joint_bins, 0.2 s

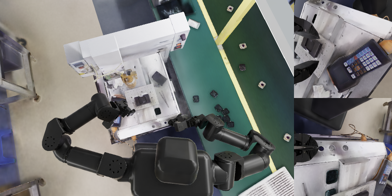R joints -24 -61 62 -140 3 34 46, 239 -47 -26, -1 60 -80, 94 29 20, 0. L joints -78 76 -75 -132 -60 -69 -36, 320 221 79, 25 -23 -94, 68 74 0, 56. Camera 139 101 1267, 20 1 -98, 3 -100 -1

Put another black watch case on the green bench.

127 123 123 124 123 129 130 110 128 128 128 128 128 128 128 152
